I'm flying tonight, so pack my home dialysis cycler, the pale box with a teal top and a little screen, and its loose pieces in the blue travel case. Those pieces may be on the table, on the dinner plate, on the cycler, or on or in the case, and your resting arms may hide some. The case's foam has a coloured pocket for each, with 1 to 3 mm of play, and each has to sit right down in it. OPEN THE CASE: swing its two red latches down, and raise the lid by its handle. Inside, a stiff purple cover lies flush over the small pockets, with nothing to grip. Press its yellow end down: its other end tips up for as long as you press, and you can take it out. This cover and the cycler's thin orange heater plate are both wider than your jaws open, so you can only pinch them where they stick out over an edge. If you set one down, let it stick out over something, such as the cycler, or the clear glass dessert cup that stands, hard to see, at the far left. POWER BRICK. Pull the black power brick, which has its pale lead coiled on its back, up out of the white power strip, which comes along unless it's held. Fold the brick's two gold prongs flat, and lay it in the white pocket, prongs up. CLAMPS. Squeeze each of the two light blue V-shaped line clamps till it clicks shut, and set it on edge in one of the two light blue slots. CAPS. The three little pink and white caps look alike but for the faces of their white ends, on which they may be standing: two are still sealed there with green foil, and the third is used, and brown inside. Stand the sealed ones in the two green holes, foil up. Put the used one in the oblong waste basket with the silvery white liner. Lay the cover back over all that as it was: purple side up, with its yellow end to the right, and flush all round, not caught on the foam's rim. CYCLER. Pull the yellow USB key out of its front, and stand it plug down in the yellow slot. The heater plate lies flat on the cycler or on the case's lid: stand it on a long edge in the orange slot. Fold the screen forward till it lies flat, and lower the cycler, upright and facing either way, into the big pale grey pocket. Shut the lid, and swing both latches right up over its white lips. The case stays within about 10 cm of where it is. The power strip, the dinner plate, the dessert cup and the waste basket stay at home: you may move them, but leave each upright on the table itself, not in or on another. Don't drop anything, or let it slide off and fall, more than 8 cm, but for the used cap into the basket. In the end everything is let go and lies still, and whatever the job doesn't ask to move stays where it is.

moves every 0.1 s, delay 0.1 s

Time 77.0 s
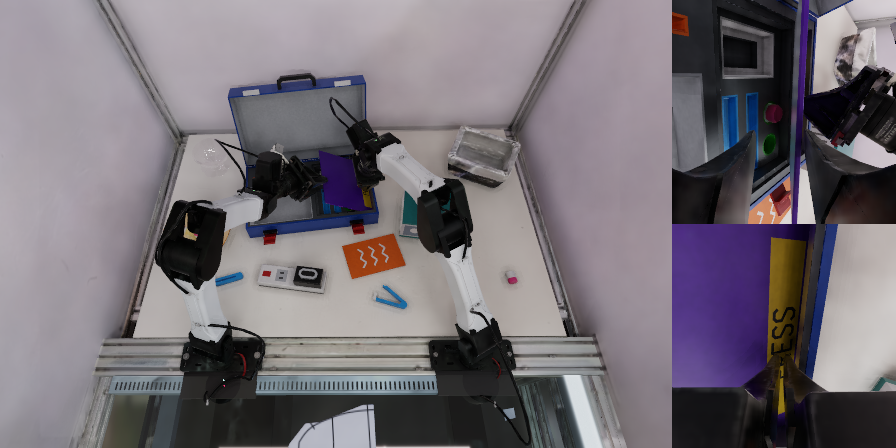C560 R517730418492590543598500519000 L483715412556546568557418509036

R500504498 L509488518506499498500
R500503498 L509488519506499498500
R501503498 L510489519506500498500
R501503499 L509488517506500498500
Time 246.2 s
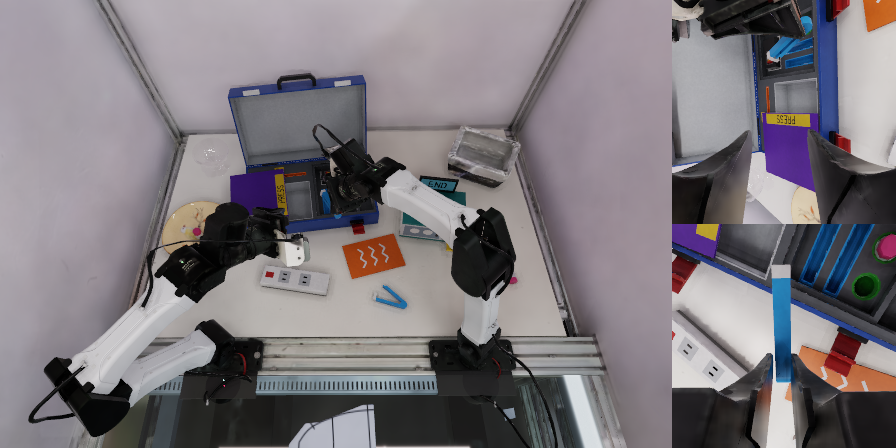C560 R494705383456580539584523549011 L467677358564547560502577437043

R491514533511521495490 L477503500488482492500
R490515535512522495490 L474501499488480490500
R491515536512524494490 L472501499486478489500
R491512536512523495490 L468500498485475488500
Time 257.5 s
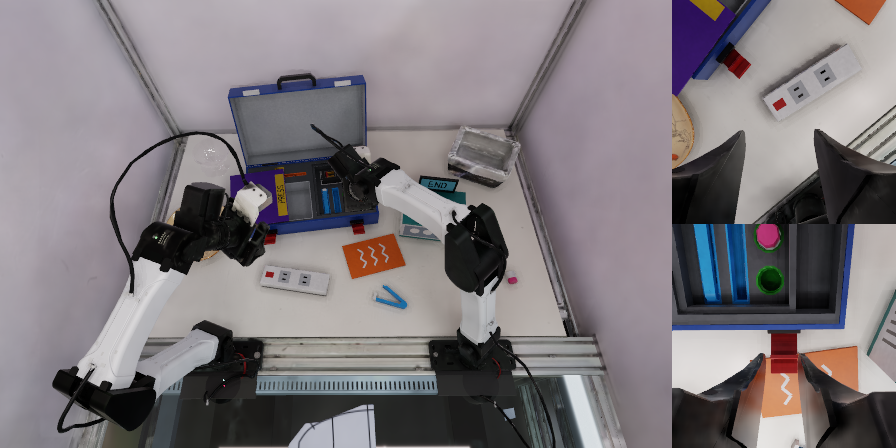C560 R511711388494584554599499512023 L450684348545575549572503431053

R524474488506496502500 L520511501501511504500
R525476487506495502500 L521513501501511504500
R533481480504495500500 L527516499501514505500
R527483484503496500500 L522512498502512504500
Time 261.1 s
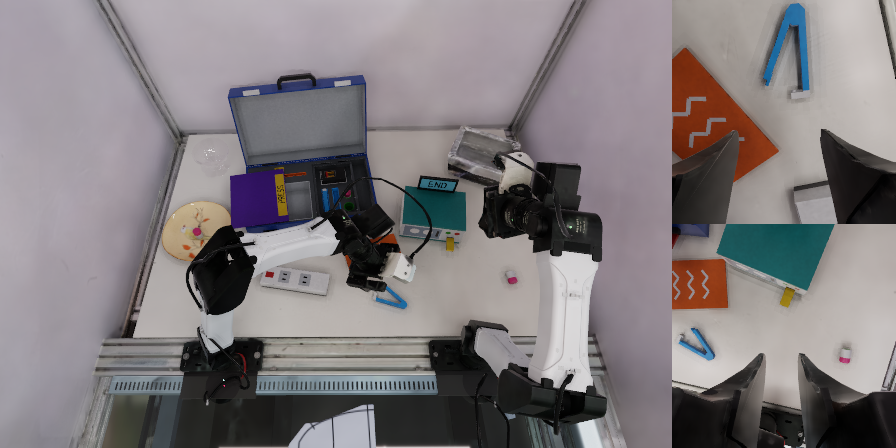C560 R576672353483571568597500523023 L518721340548586482459503409064

L508499488498509503500
L507498489497508503500
L507499489497508503500
L506500489497507503500
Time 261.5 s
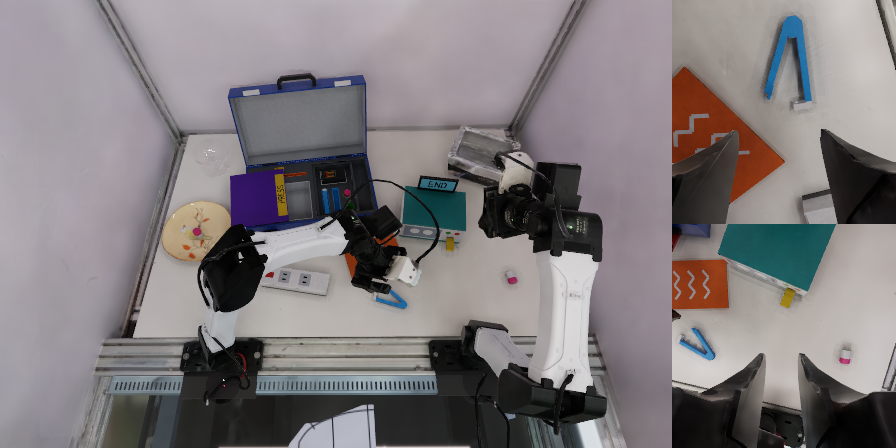C560 R576672354483571568597500524023 L522723340546586479453503412064

L503499488497506503500
L501497489497505503500
L500495490498504502500
L500495490498503502500
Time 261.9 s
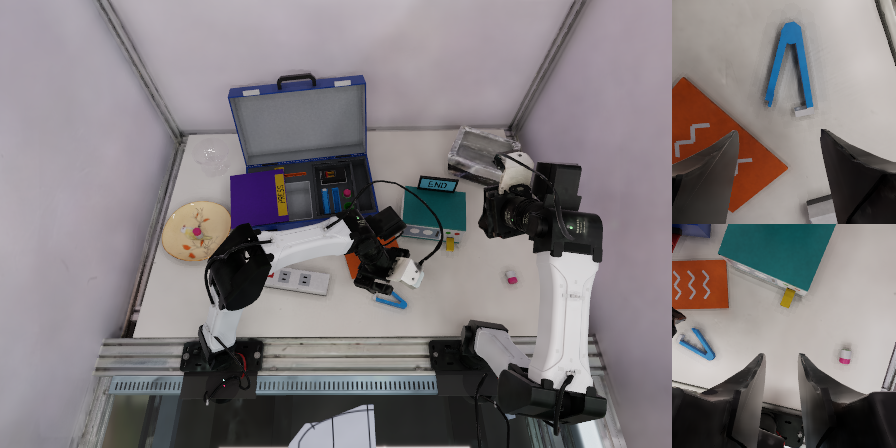C560 R576672353483571569597500524023 L523724340544587477450502413064

L499495490498503502500
L499495490498503502500
L499496491498502502500
L499497494
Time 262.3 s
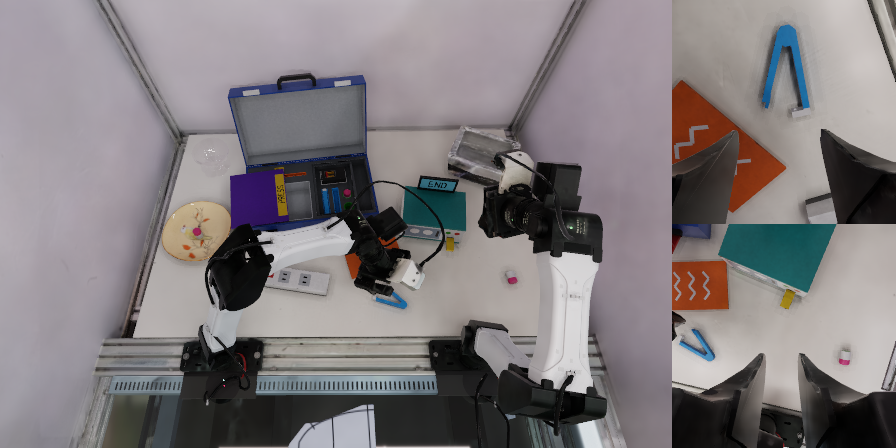C560 R576672354483570569597500524023 L523723339544587476449502414064

L498500497
L498501499
hold
hold
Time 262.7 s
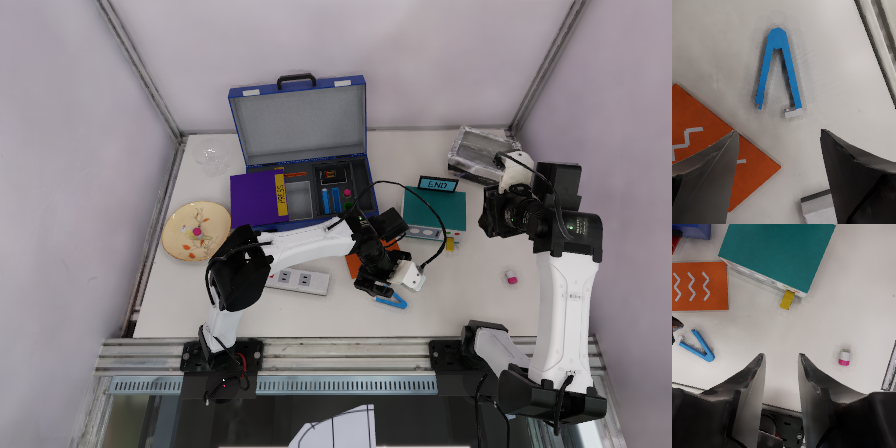C560 R576672354483570569597500524023 L523722337542587474448500415064

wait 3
L503504501
L504509500
L506513499
L507515499
L508517498501501498500
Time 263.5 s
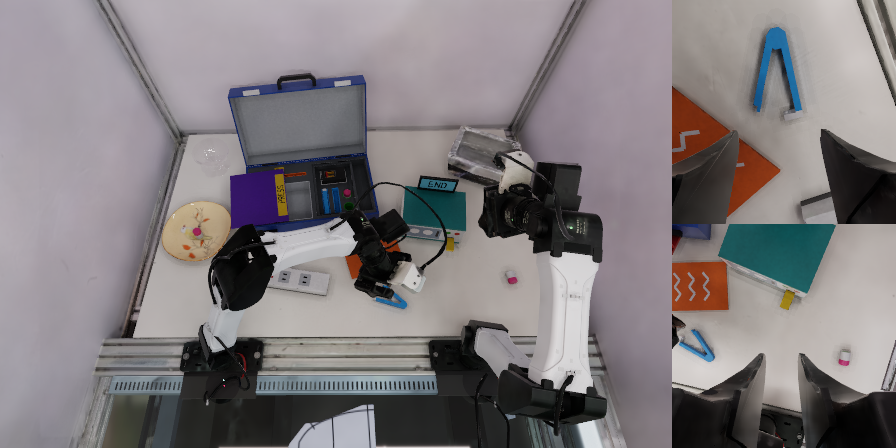C560 R576672354483570569597500524023 L523724337541587474448499415064

L506519498
L504521497
L503523497
L502518497
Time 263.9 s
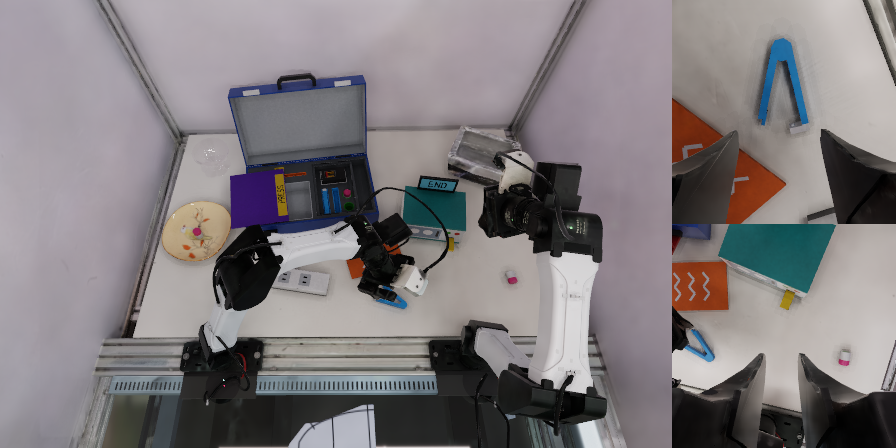C560 R576672354483570569597500524023 L525728337542587474447500415064

L502517497
L501516497
L500517497
L499518497
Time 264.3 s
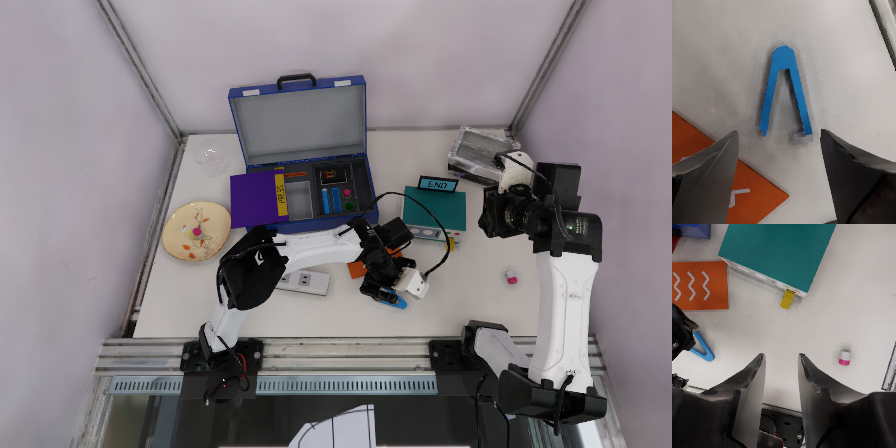C560 R576672354483570569597500524023 L527731336543587474446501416064

L499518497
L499518497
L499516497
L498513497
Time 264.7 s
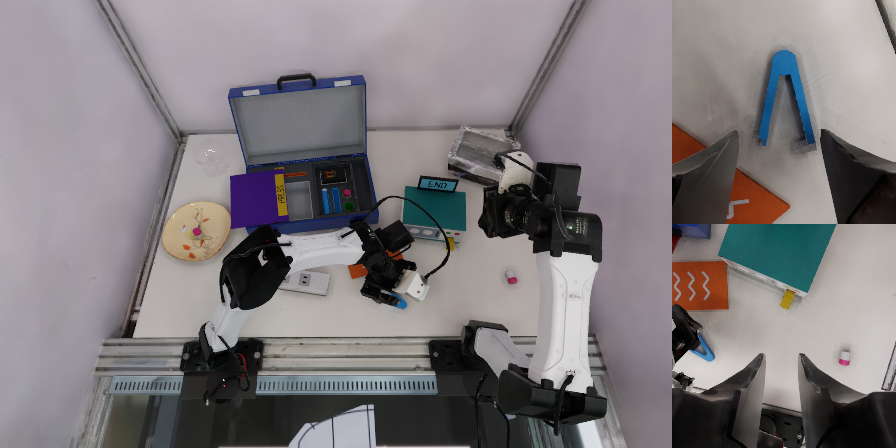C560 R576672354483570569597500524023 L527734336543587474446501416064

L498510497
L497508498
L497508498
L496508498
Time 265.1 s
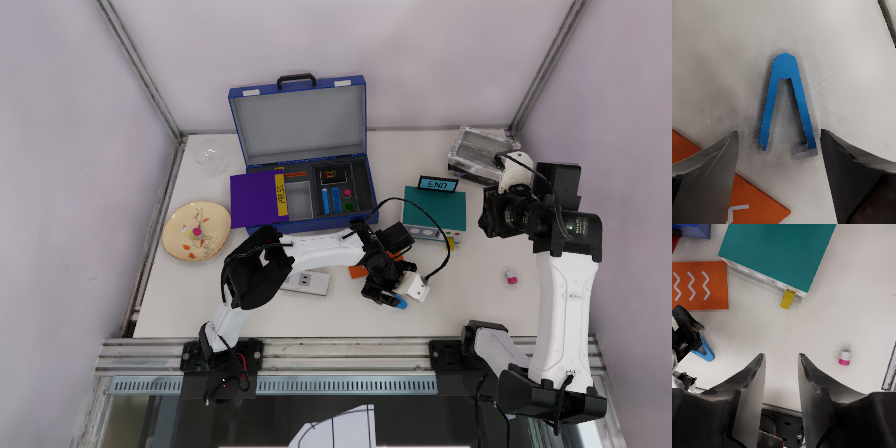C560 R576672354483570569597500524023 L528735336543586474446501416064

L497507498
L498505499
hold
hold
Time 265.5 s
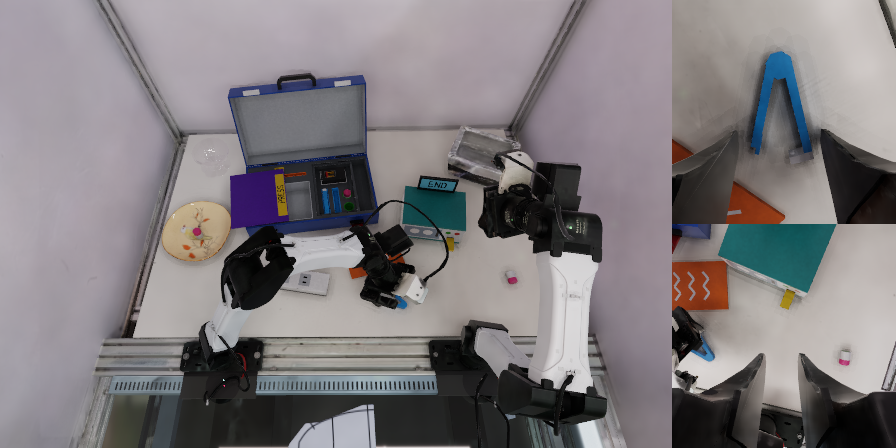C560 R576672354483570569597500524023 L527736335542587473447500415064

hold
hold
hold
L499500500500500501460
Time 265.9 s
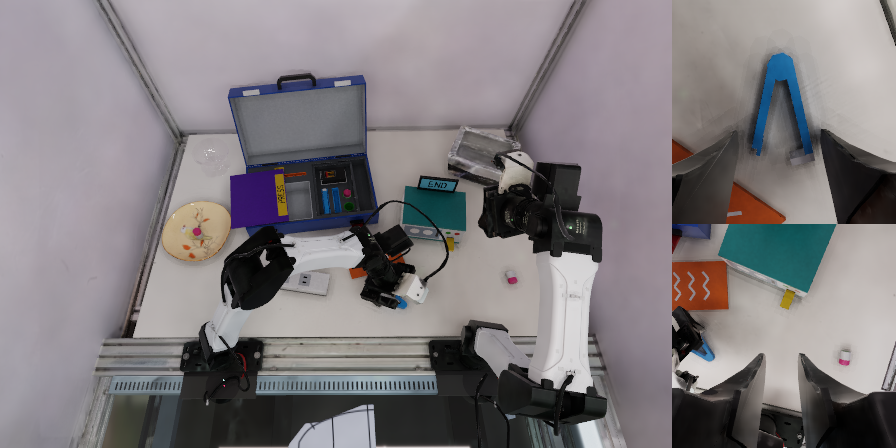C560 R576672354483570569597500524023 L527736335543586474447500415064

L499500500500500501460
L499500500500500500460
L499500500500500500474
L499500500500500500479
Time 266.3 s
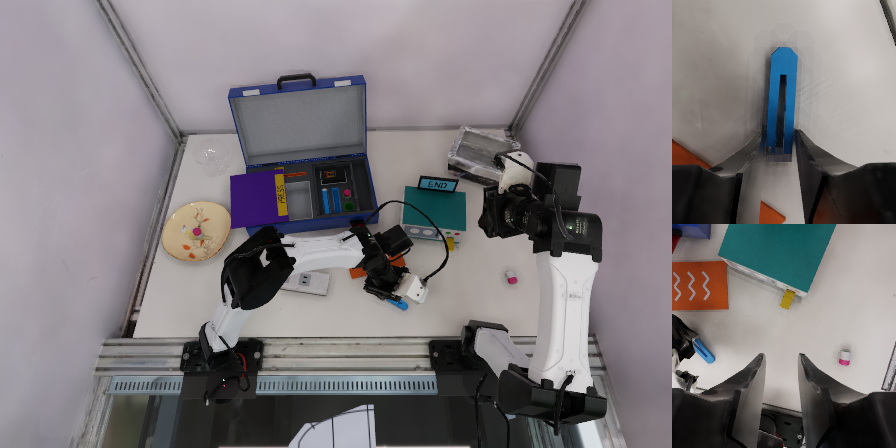C560 R576672354483570569597500524023 L527736335543586474447500415019

L499500500500500500485
L499500500500500500485
L499500500500500500485
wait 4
R487502502496495505500 L498485502
R475505503492490510500 L497470505502500500490
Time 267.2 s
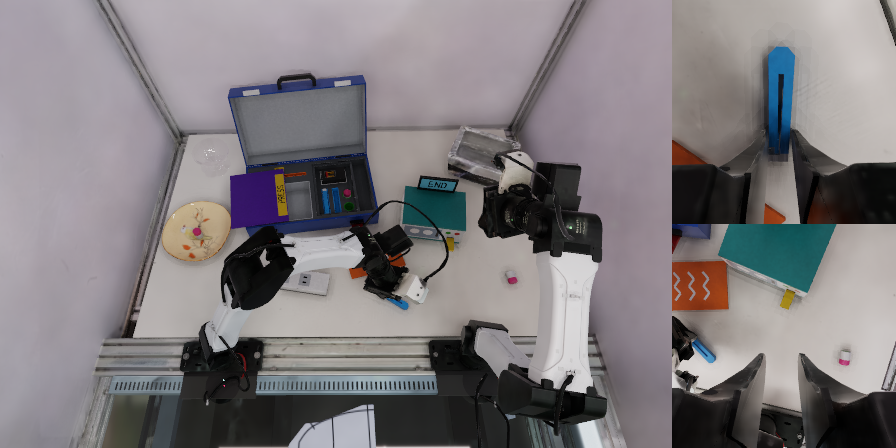C560 R575672354483570569597500524023 L527736335543586474447500415016

R476504503493491510500 L497470504
R472503503492490512500 L494459510506503497490
R470498502493490514500 L494448519512506492490
R471494499495490513500 L496446523513506489490
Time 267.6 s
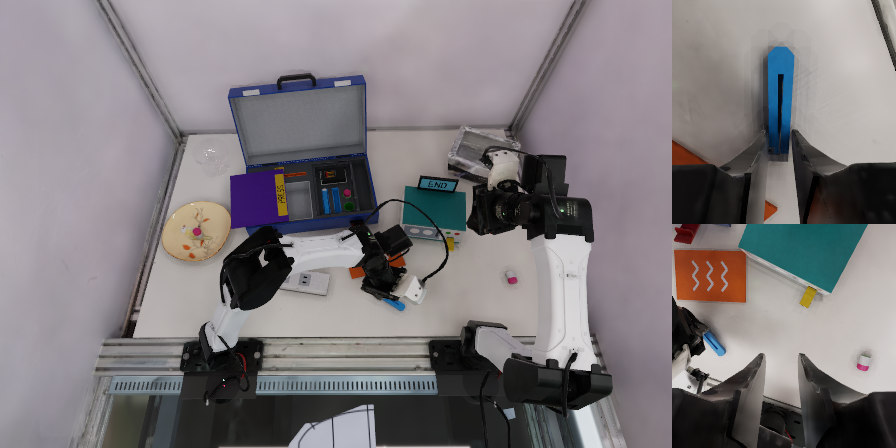C560 R570676356472575560594510531023 L524735334539588473446498416016

R469493500494490514506 L494442529516507488490
R467494500493489515506 L490446531517508488490
R469493500494490514500 L488456527516508491490
R468494500493489515500 L485456527516509491490
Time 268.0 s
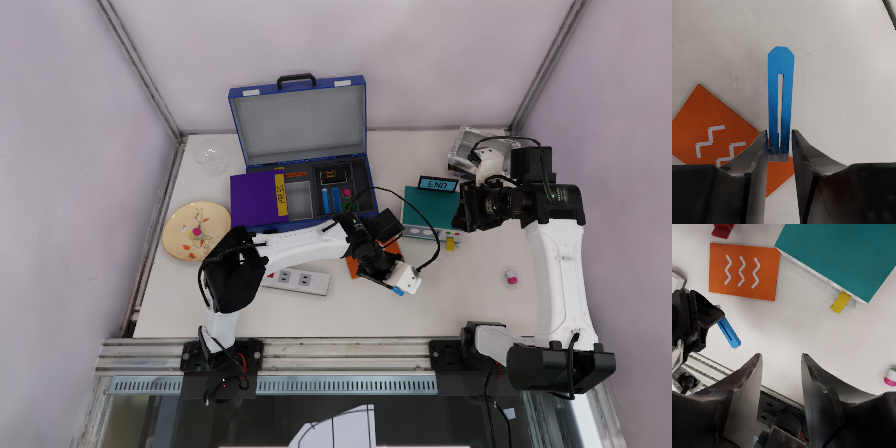C560 R562678357459576551590523538029 L523721341548586481442514419016

R467493499493489516500 L484456527517510492490
R469492499494490515500 L485461524515509493490
R468493499493489516505 L484458525517509492490
R467492500493489517505 L484455525518510491490
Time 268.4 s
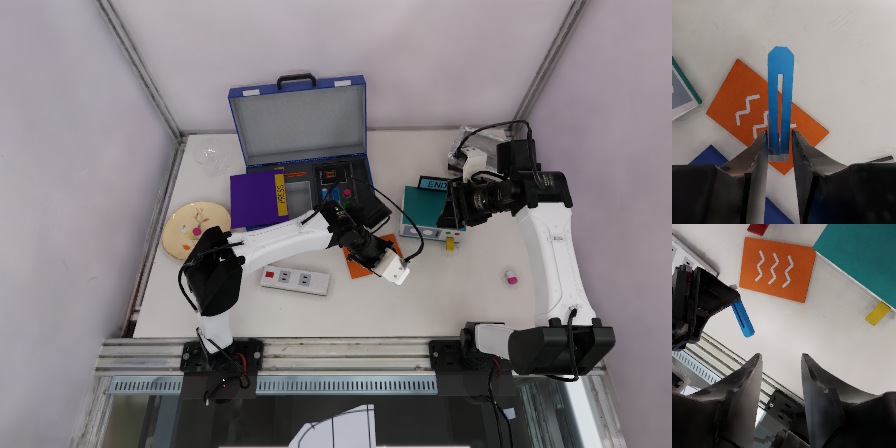C560 R554680358447574540583536543030 L520712348553584489438529427016

R469491500494489515500 L485459523516509492490
R467491501493489516500 L484456525517509491490
R466490502493489517500 L484455525517510491490
R470489502495490516500 L486459521516509492490
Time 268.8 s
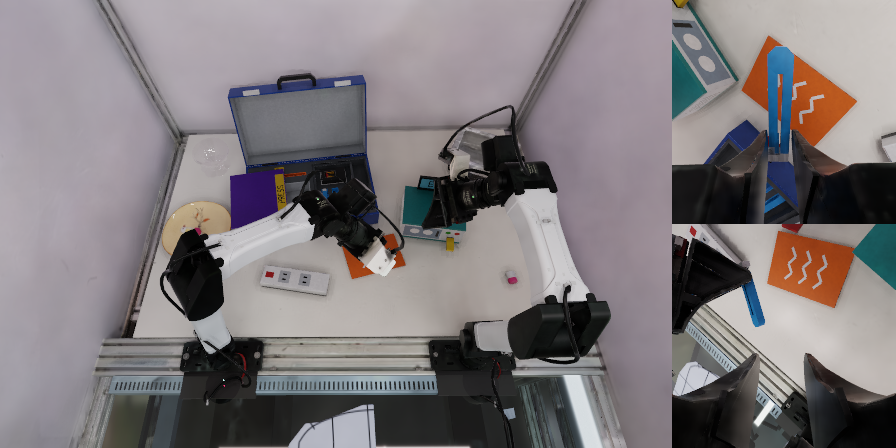C560 R546682358435571528574549547033 L515702355559581496436543436016

R471489503495490516500 L487457520515510491490
R473487503496491515500 L490458517514510491490
R474487502496491515500 L492459515513510491490
R477487502497492514500 L494460513512509491490
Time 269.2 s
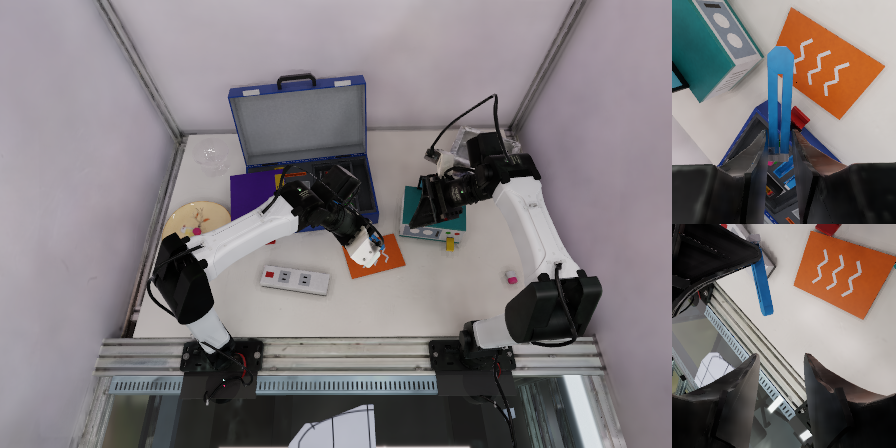C560 R539684359426566517564560548033 L511695362562578502435553446016

R483486501498494511500 L498463508510508492490
R483485501499494511500 L501466504508506492490
R483485501499494511500 L502469502506505493490
R483487501498494511500 L503470502505504493490
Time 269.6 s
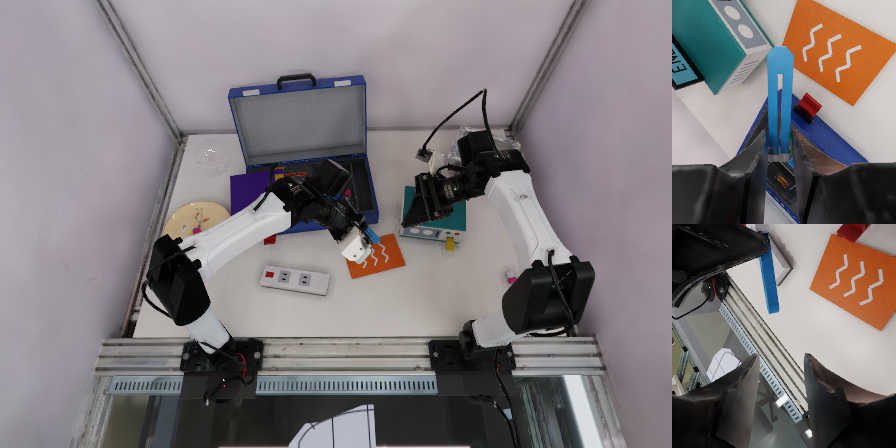C560 R534684360422561510558566548033 L509693364564577503434558452016

R484488501498495511500 L502471503505503493490
R485487502498495510500 L502471503504502493490
R485486501498495510500 L502470503504502493490
R484486501498495510500 L502470503505502493490
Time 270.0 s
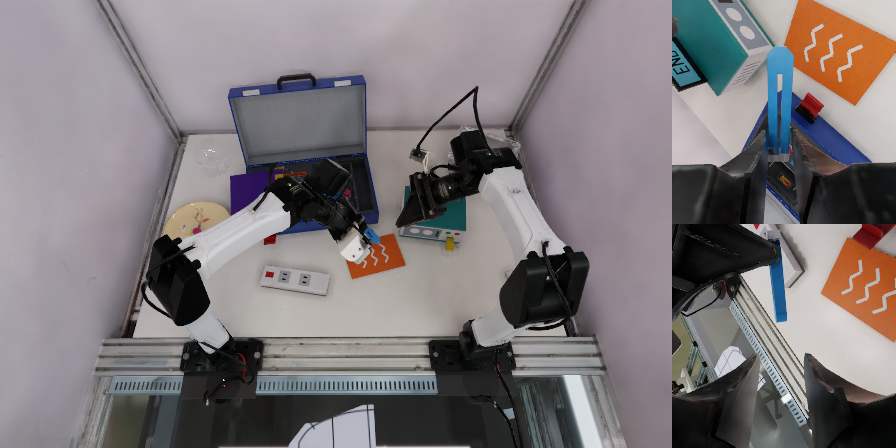C560 R531685360418558506553570548033 L509692364565576503433558454016

R488486500499496509500 L502470503505502493490
R491485500500497508500 L502470503505502493490
R494485500500498507500 L502471503504502493490
R494485500500498507500 L502472503504502494490
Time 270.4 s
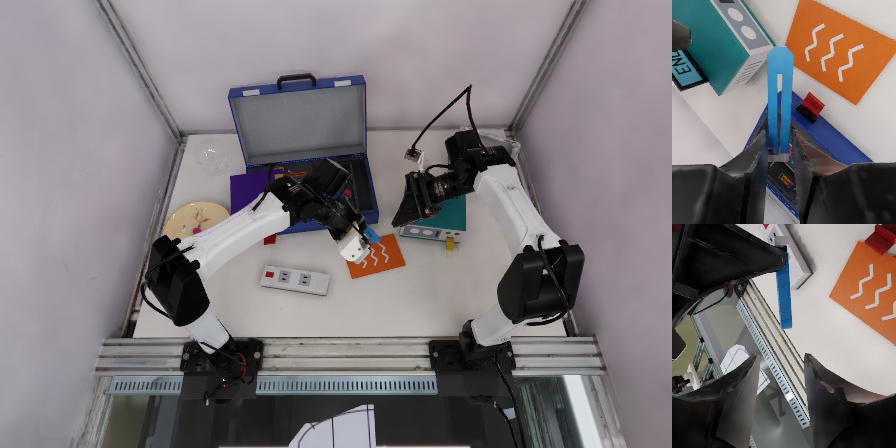C560 R529685361417555502549573548033 L509692364565576503433559454016

R495486500500498506500 L502474503504502494490
R495486500501498506500 L502482501503501496490
R496488499500499505500 L501494499
R498492497499499503500 L500502499
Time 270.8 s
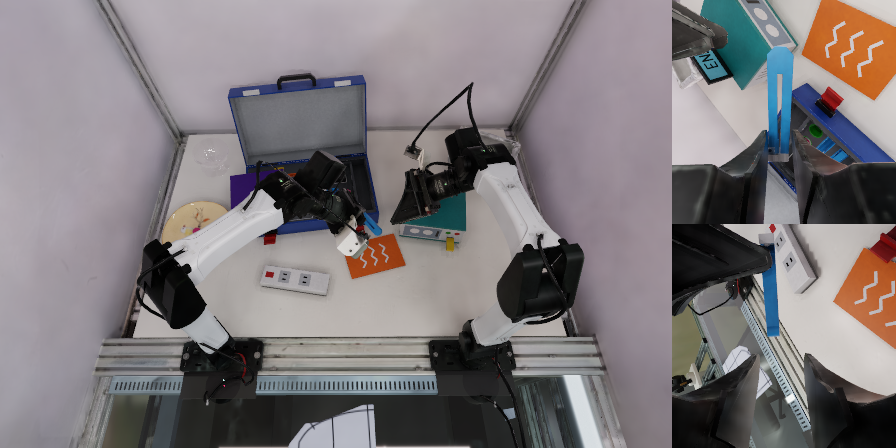C560 R528683361415552502546574549033 L509684365570572505437565458016

R499496497 L500505500
R500499498 L500505500
L500504500
R501502499 L500504500
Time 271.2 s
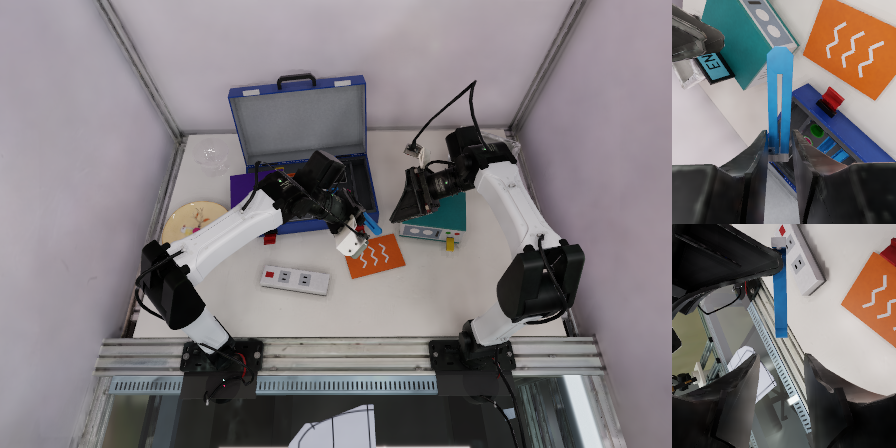C560 R527681361413550501544575549033 L509684365570571505437565458016

R501502500 L500504500
R501502500 L500504501
R501502500 L500504501
L501504500
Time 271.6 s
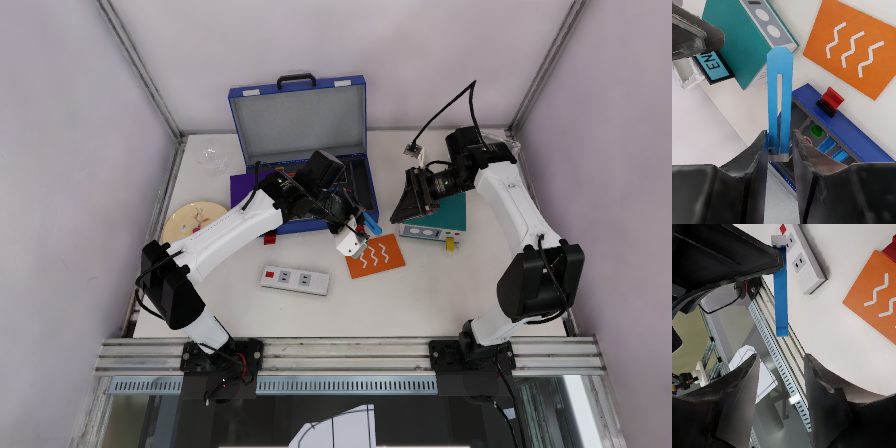C560 R527681361413550501544576548033 L509684365570571505437565458016

L500504500
L500504500
L500504501
R492506500501500500500 L500504500
R485510500502500500500 L500503500
R484511499
R483510499
R487506501504502500500
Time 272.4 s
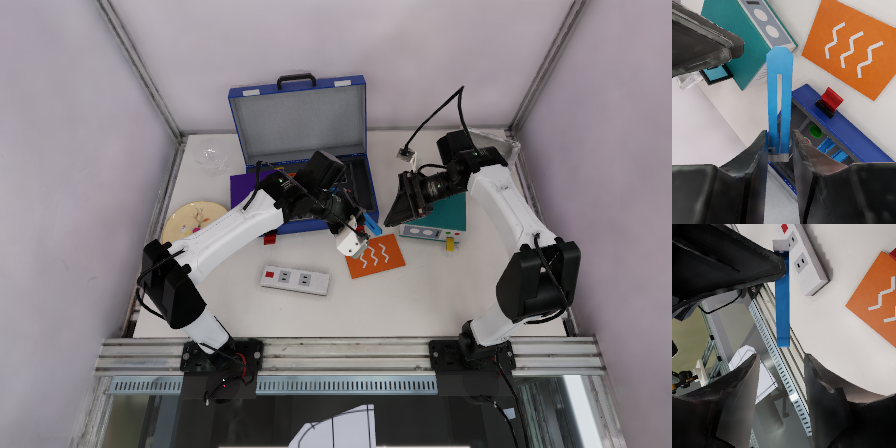C560 R523684360413550499543576548033 L510684365569572505436565458016

R488505502504502500500
R489504501504502500500
R493502502504503500500
R494502501504503499500
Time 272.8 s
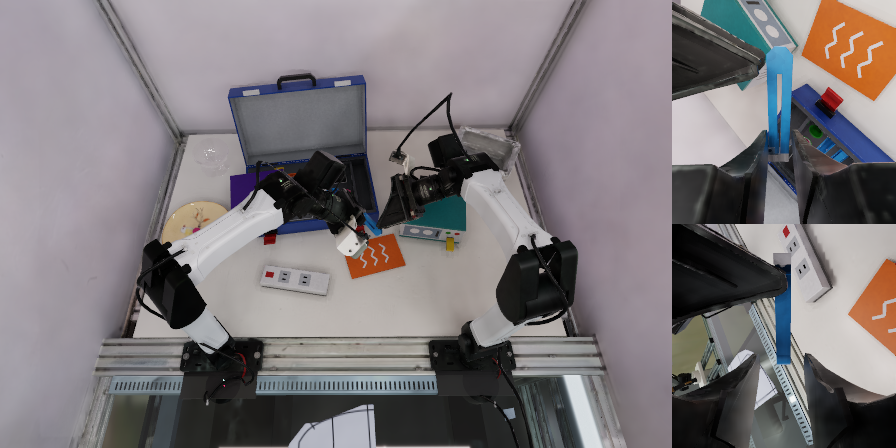C560 R519686360413549499542576549033 L510684365569572505436565458016

R494502501503503499500
R493502501504502499500
R492504500503502499500
R495503500503502499500
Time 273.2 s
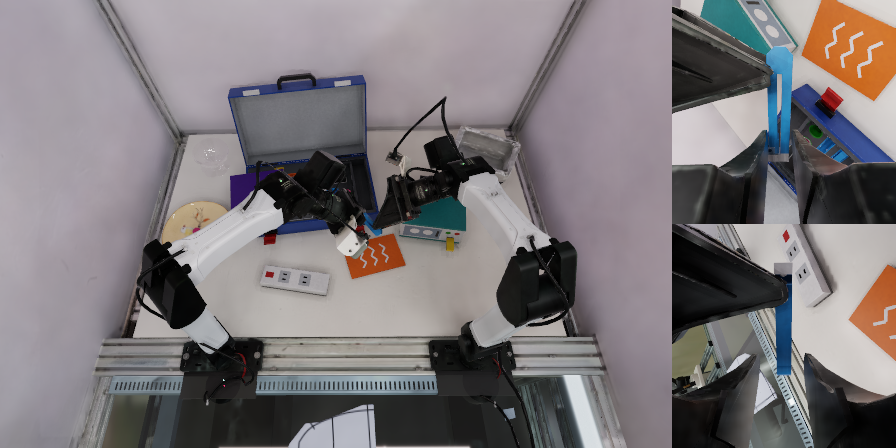C560 R517687360412548500542576549033 L510684365569572505436565458016

R497501501503502499500
R500499501503502499500
R500499501503502499500
R500499500503502499500
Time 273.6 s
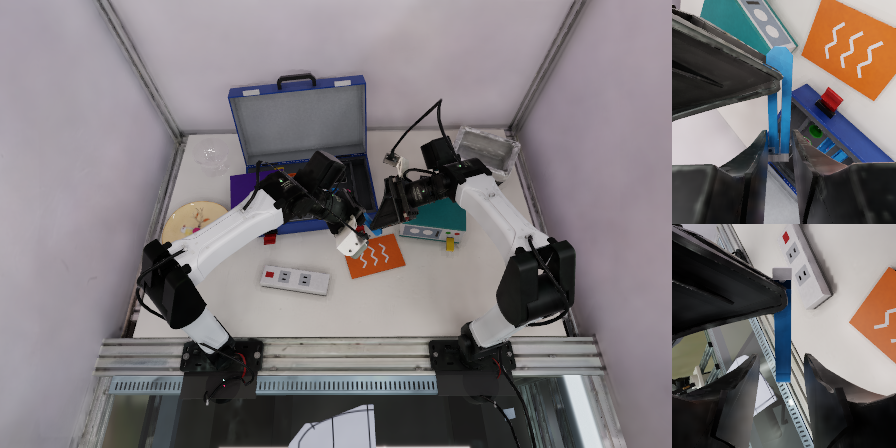C560 R516688360412548500542576549033 L510685365569572505436564458016

R500500500503502499500
R500500500502502499500
R500500499
R500500500
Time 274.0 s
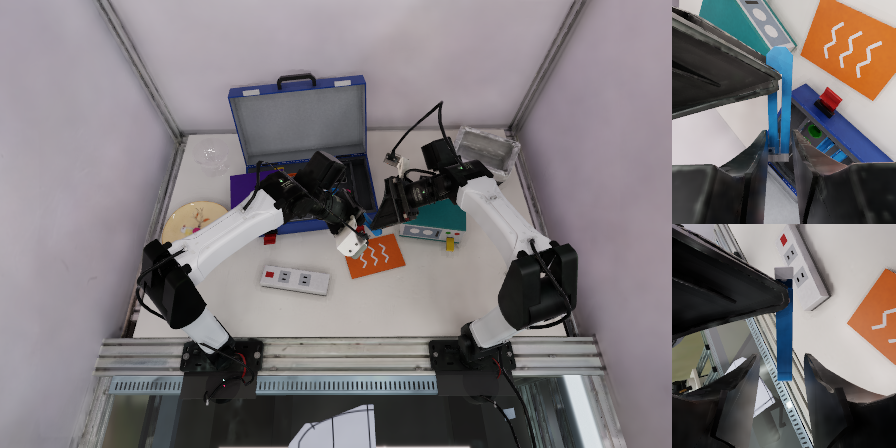C560 R516687360413549502543575550033 L509685365569572505436564458016

hold
R500501500500500500466
R500501500500499500466
R500500500500499500479
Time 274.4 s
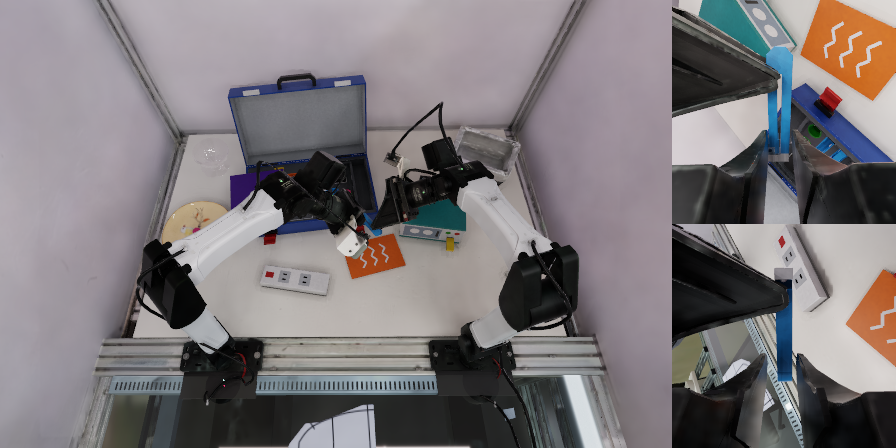C560 R516688361413549503544575550016 L509685365569572505436564457016

R500500499500499500490
R500500499500499500490
R500500499500499500490
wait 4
L501499501500500500528
L501500501500500500528
L501499501500500500525
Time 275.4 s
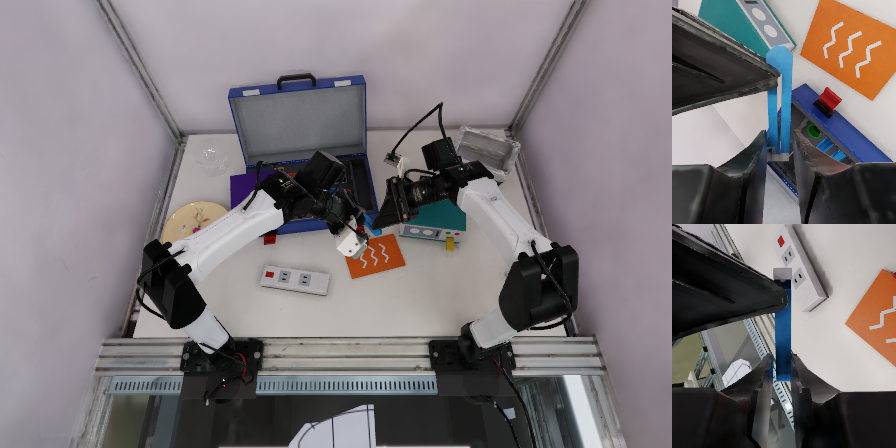C560 R516688360413550503544574550011 L509685365569572505436564457018

R499499501 L501499501
R499498502 L501499501
R499498503 L501499500
R499498503
R505495503 L492491500
R512492503 L484482500
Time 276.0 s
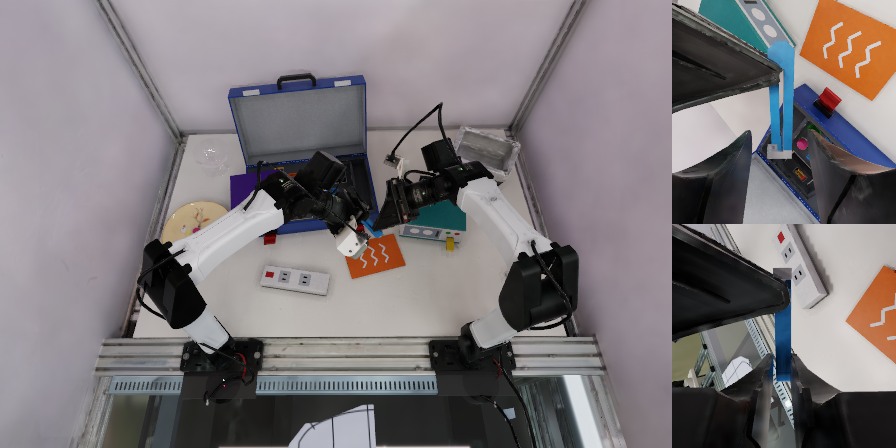C560 R517688360413550502544574550011 L509685365569572505436564457042

R515491505501502500490 L476477498499498499500
R516493505501503499490 L471471497499496497500
R504505513503507494490 L466473494497491495500
R493514522506511489490 L463477489494486493500
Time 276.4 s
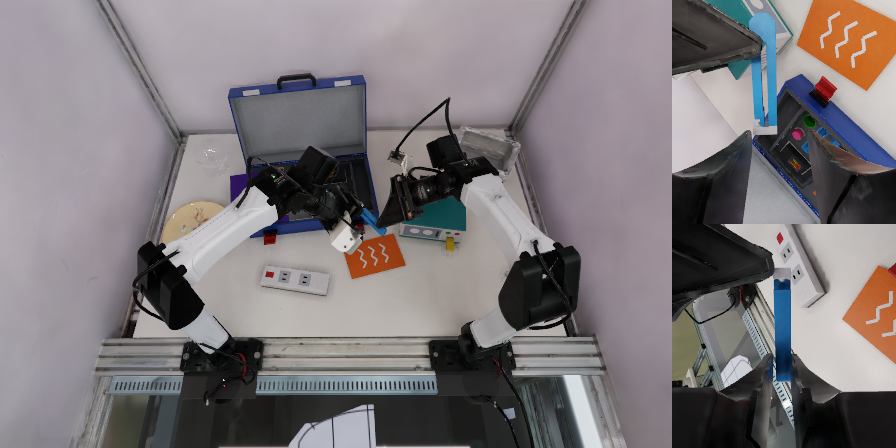C560 R519686361414551503545573551011 L504682366568573507438563454043

R485522532508516485490 L464484488492481491500
R481528539510519482490 L465494488489479491500
R488525534507518486490 L477497494492484493500
R490529539507520485490 L479496499493482492500
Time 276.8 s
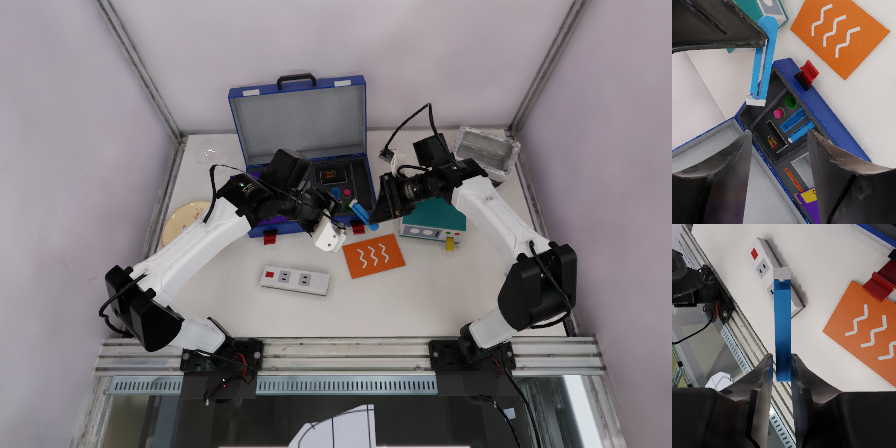C560 R514690366421560513557563553011 L493677362571569514450563440043

R490530541508522485490 L477495500494480492500
R492526534507519487490 L479497501495483493500
R490526536508520487490 L476492501496481492500
R490525540510522486490 L475491502495480491500
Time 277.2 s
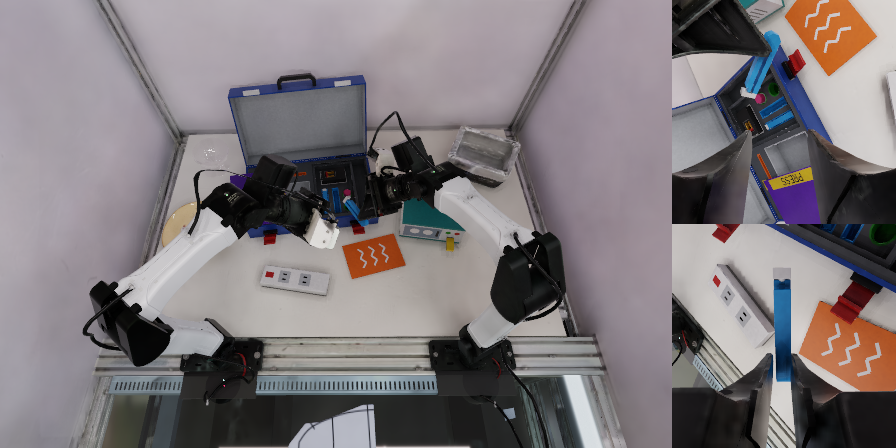C560 R510698373432569526571552549011 L487677361571567520464560428043

R493520536509519488490 L479496502496483493500
R490520539510520487490 L477495501495481493500
R489515545513521487490 L475495501495480493500
R491506542513519490490 L479497502496483494500
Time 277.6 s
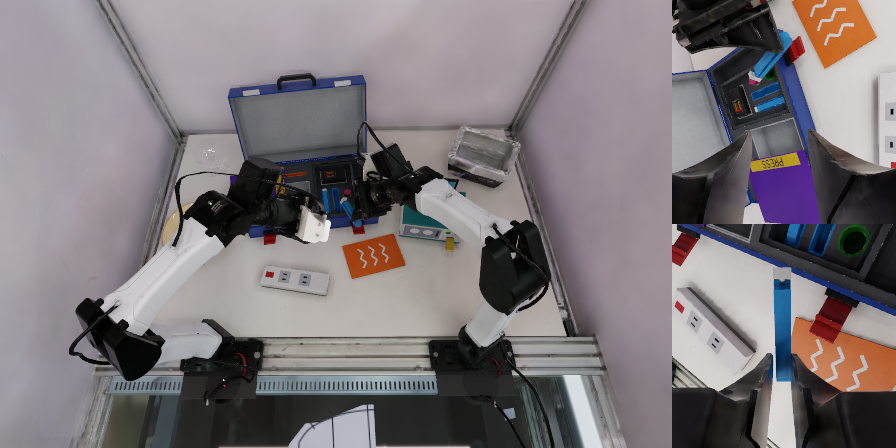C560 R507706378444576533581541543011 L482676360571565527478558421043

R488509542514520489490 L476496502496481493500
R490512543514522488490 L474496501495480493500
R492507539513519490490 L479498501496483494500
R491510539513520490490 L475497501495481493500
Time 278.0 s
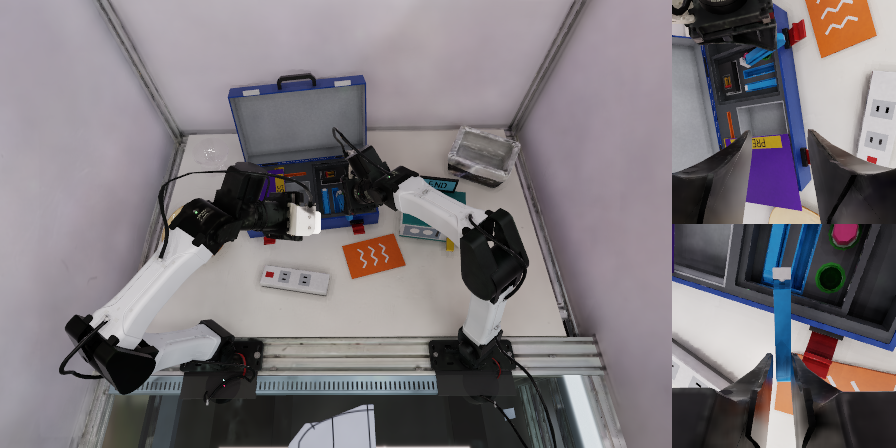C560 R502712386459579545590526536011 L475675360569563536495553416043

R493510540514521489490 L473498499493479493500
R493506540514520490490 L467500499492476492500
R494507535513518491490 L465500497491474492500
R499504529511517492490 L464502494490474492500
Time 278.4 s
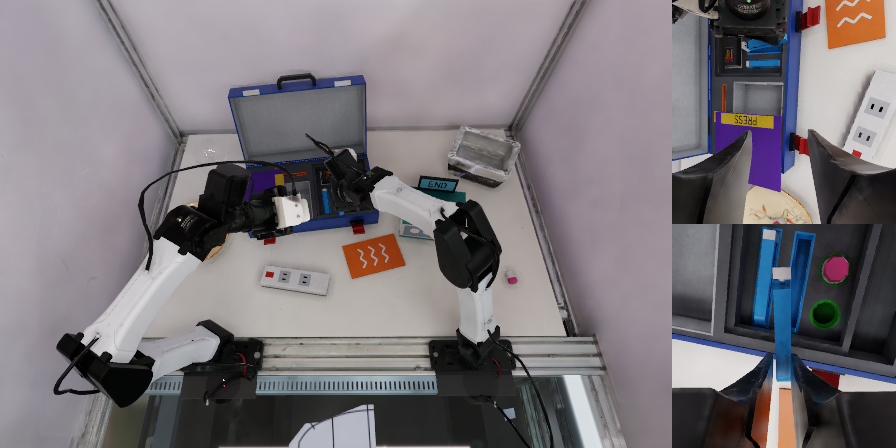C560 R496718395475579556596511527011 L467673360564560547518548414043

R501501528511517493490 L464503494489474492500
R502498525510515494490 L463504494488474492500
R505499519508513495490 L463505494488473492500
R508498513506511496490 L464505493488474492500
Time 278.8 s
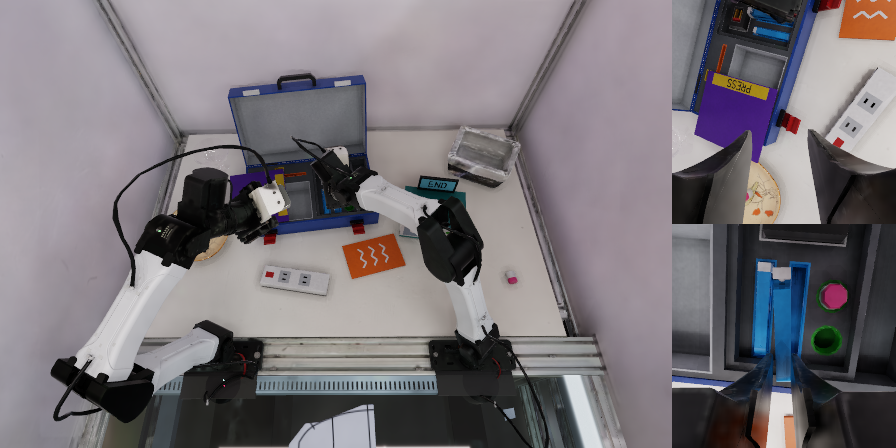C560 R494721400484577562598504520011 L456671359556560557543538418043

R509497511506510497490 L464503492489474492500
R508495510505508498490 L464501492489474492500
R507495509505508499490 L465498493490474492500
R506495509505507499490 L466495493491475492500
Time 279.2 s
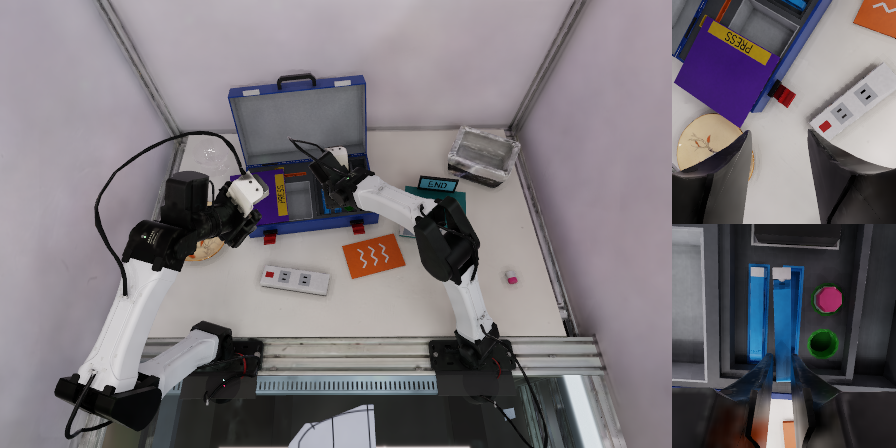C560 R494721401488576563598501518011 L446673357545563563565525428043

R506495509505507499490 L466492493492475492500
R505495508504506499490 L468492493493477492500
R504496507504505499490 L471493493494479493500
R502497505503503500490 L476494493494482494500
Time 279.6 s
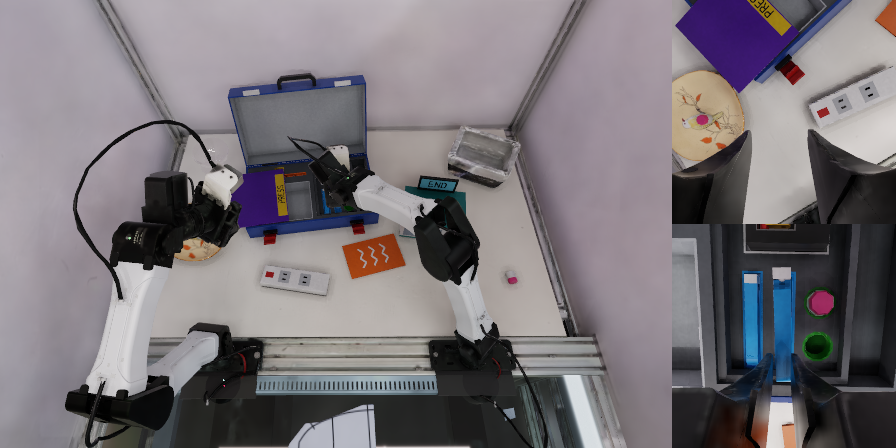C560 R495720402491575566599500513011 L435672356533567567583514446043

R501500502 L480493493495484494500
L481492494496486495500
L482493495496486495500
L482495496496487495500
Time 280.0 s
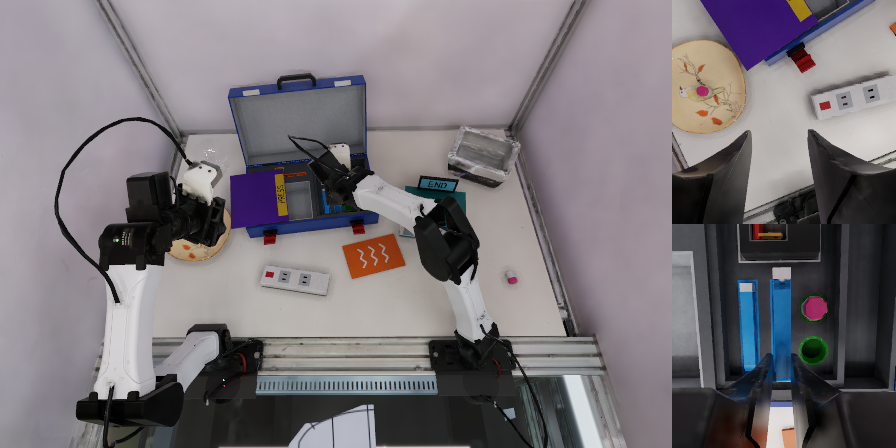C560 R496720404493573568599500511011 L428671354524569568592507460043

R500502499 L483495496496487495500
R501502498 L489495496498491496500
R501507498 L495494497500495497500
R501511498 L500494498
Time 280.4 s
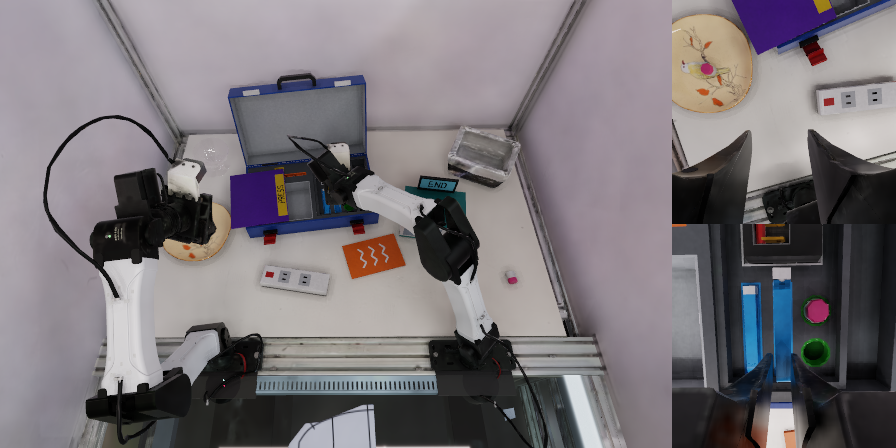C560 R495719404492573568599500511011 L423671353518572567596502472043

R502513498 L500494499
R501511498 L500493499
R501512498 L500493500
R501513498 L500494500
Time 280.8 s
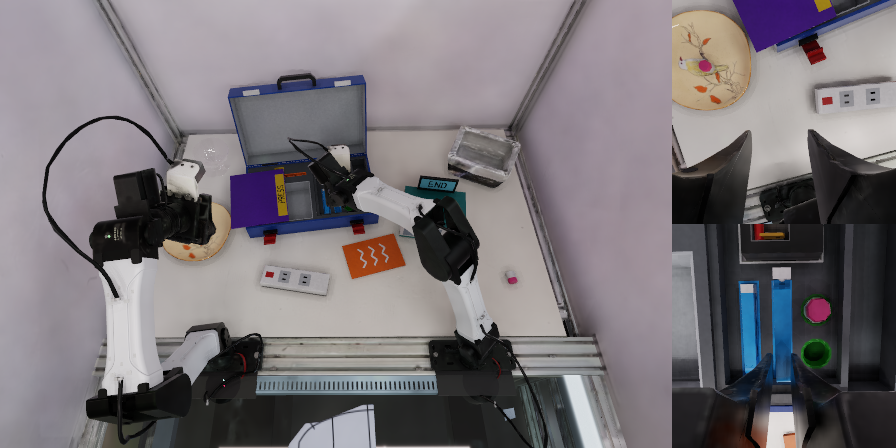C560 R496721404492573568599500511011 L423671353518572567596501473043

R501515498 L501496500
R501515498 L501498500
R501512498
R501509498
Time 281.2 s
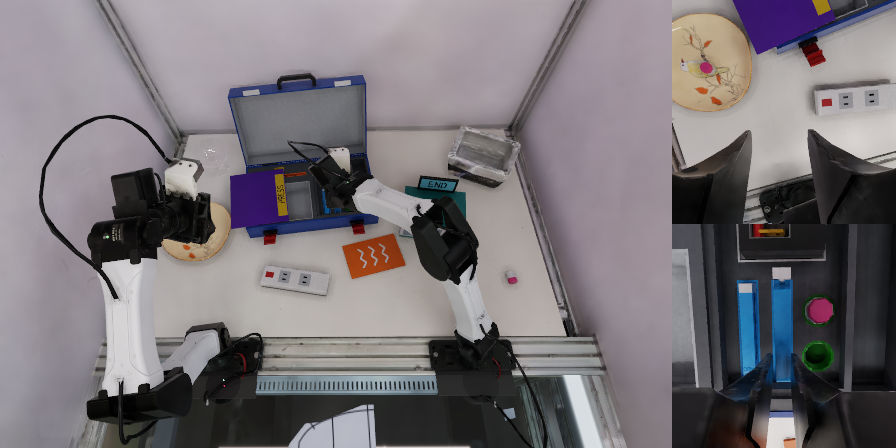C560 R495723404492572569599501511011 L423670353518571568596500474043

R501507498
R501506498
R501506498
R502507498
R502507497
R501506497
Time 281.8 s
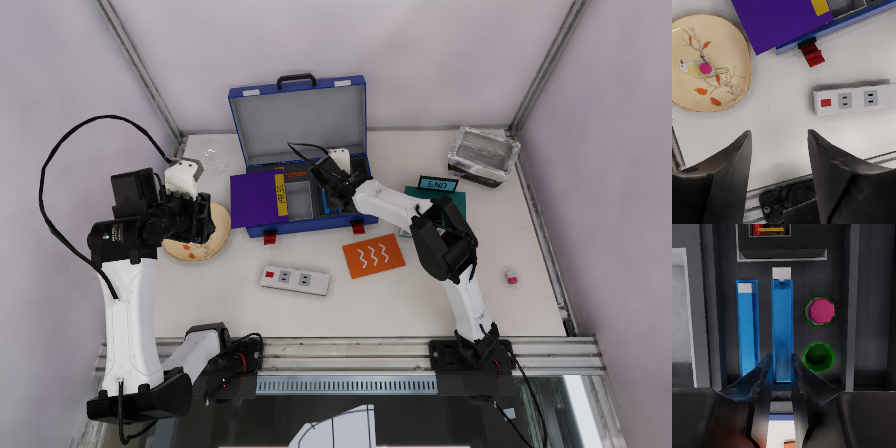C560 R496724404492572568599500511011 L423670353519571568596500473043

R500503499
hold
hold
R499498500
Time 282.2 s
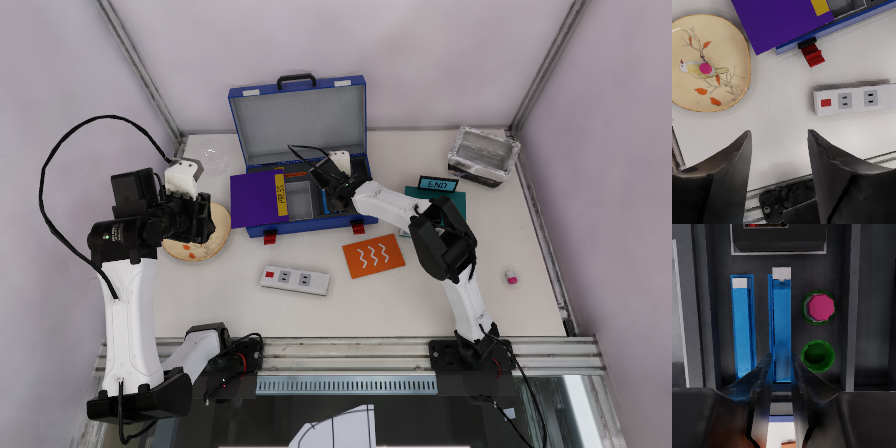C560 R496726403493573568599500511011 L423670353519571568596500473043

R499498500
R499498500
R499498500
R499498500
R499498500
R500498500
R500498500
R500499500
R499499500
R499500501501500500490
R499501501
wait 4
R499502500
R499503500501501500490
R500506499
